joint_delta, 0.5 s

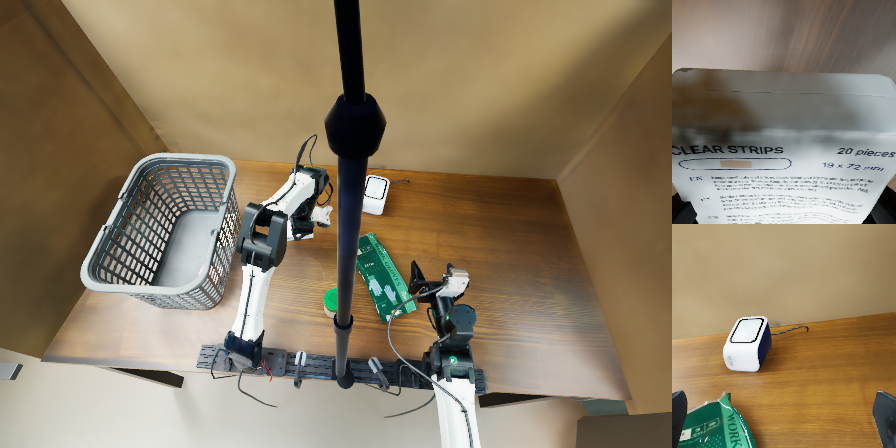R joints 1 2 0 -1 -6 11, 246 -229 190, 99 12 -5, 11 -98 -19, 102. L joints -16 131 111 -79 -15 56, 403 179 78, -7 28 -96, -96 -27 -1, 64. Camera -147 15 979, 54 3 -84, 8 -100 1

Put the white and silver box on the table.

L495537485553516492496
